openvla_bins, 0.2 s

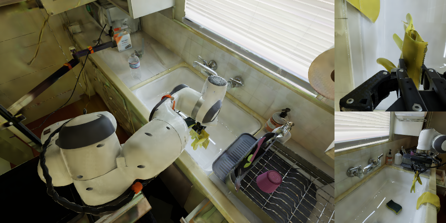R 170 100 882, -3 61 79, 79 -48 40, 21. Camera 1006, 0 -61 -79

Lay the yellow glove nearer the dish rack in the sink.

130 139 147 128 128 128 0
